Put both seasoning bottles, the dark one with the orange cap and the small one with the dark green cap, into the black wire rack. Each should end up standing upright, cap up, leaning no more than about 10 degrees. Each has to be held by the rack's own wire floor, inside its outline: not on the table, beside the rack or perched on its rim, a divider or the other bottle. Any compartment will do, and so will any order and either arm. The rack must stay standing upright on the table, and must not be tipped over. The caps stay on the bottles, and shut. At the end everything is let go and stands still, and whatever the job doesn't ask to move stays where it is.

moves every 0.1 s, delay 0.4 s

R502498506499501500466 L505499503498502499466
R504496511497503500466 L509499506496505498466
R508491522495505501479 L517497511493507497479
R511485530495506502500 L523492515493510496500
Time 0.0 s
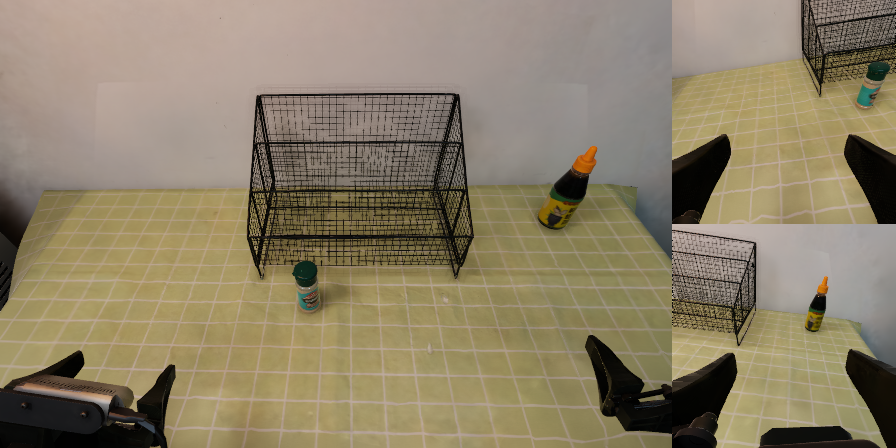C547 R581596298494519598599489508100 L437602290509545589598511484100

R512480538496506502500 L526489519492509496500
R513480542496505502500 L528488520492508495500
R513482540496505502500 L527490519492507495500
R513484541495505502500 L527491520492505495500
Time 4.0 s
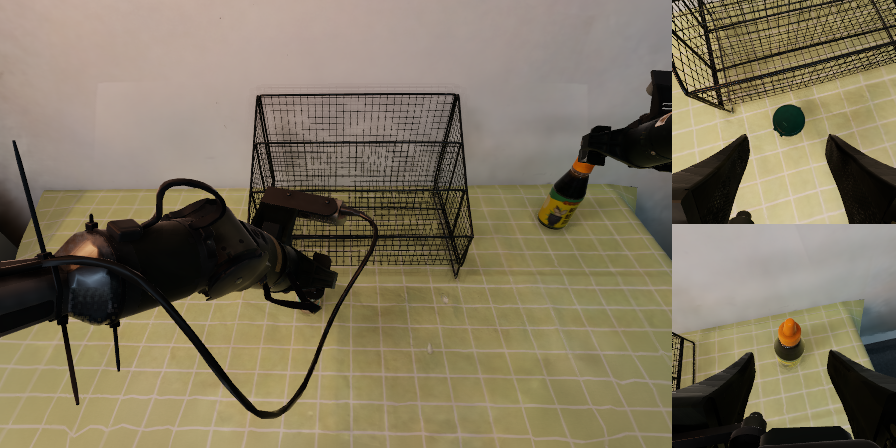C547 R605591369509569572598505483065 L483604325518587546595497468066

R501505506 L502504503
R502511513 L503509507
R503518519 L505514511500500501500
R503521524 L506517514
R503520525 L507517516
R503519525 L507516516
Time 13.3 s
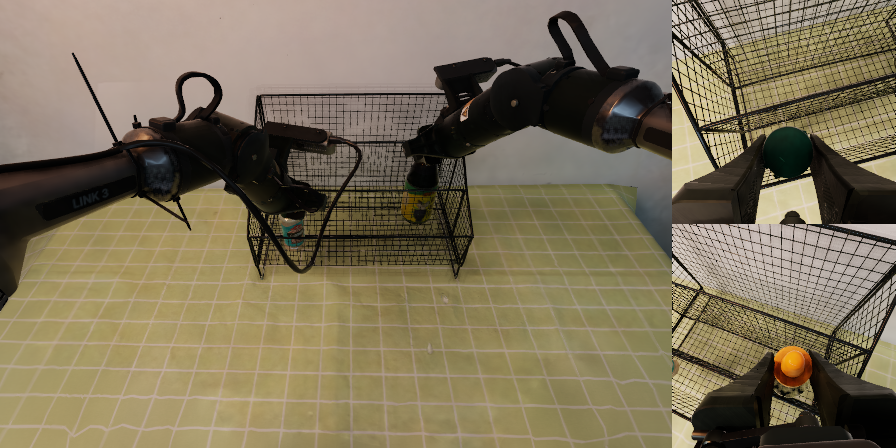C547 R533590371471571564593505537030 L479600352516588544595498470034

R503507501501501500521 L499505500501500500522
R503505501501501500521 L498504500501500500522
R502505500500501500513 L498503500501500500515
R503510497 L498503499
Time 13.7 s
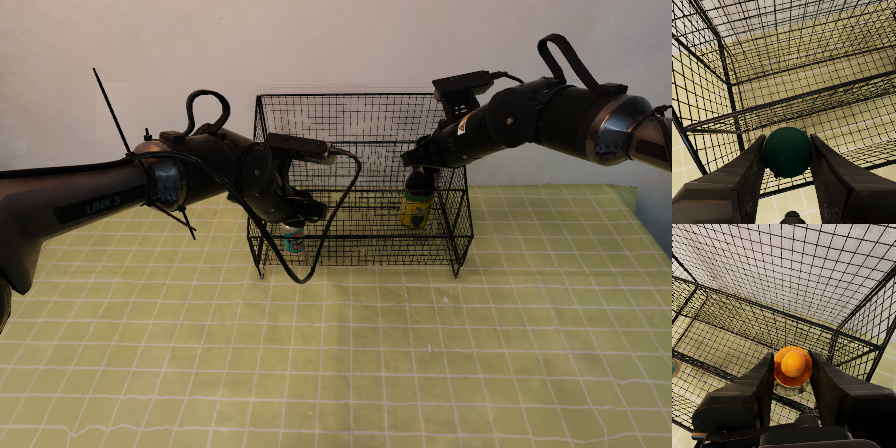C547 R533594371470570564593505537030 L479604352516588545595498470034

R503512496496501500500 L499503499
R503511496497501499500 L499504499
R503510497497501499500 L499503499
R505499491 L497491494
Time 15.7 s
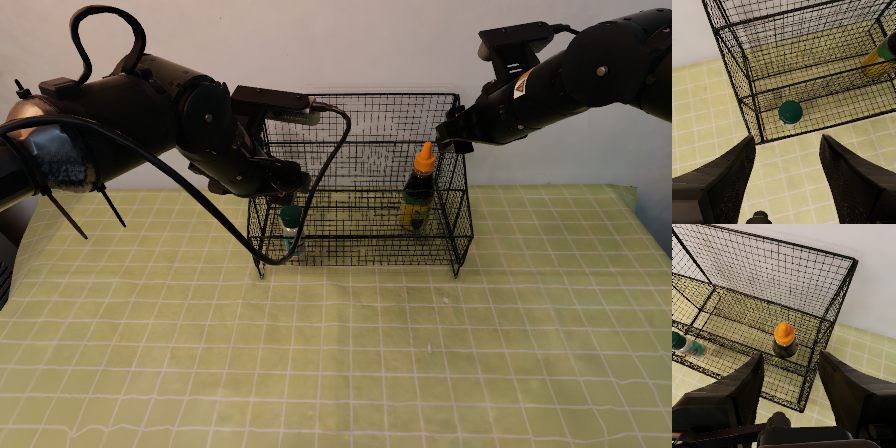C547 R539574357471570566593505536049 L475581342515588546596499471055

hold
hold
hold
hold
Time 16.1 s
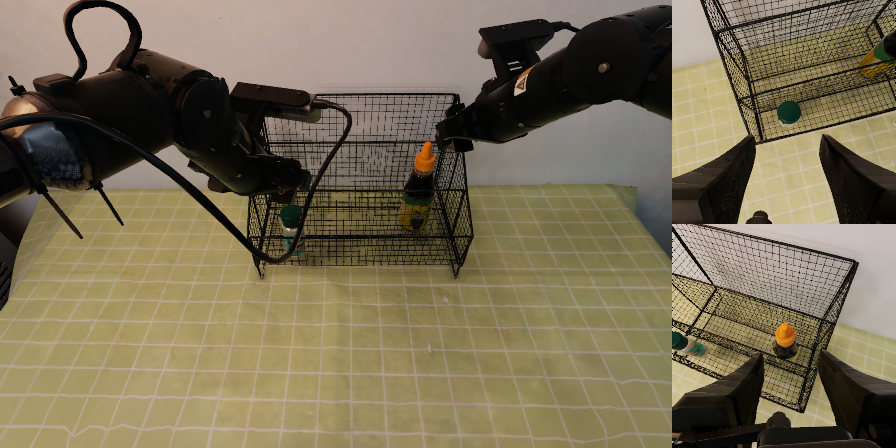C547 R539573357471570566593505536049 L475581342516587546595499470055

hold
hold
hold
hold
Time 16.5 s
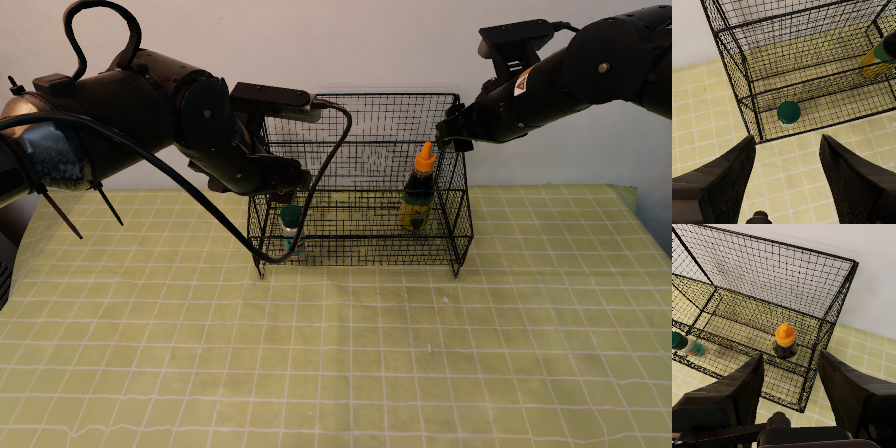C547 R539573357471570566593505536049 L475580341516587546595499470055

hold
hold
hold
hold
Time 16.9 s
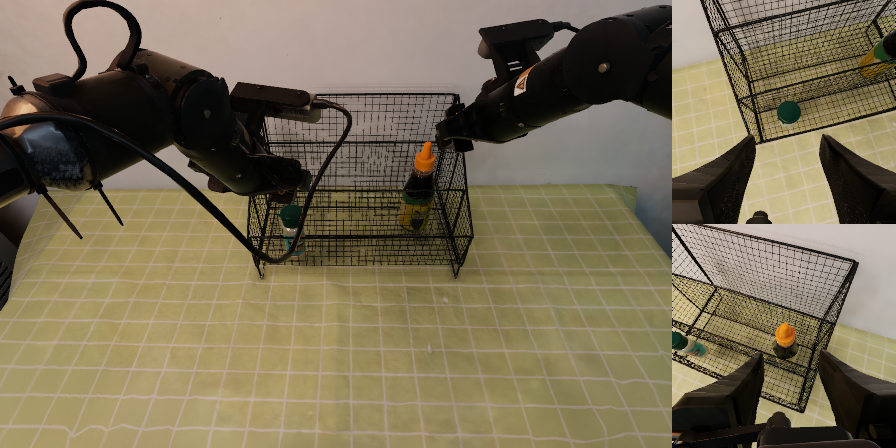C547 R539573357471570566593505536049 L475580341516587546595499470055

done
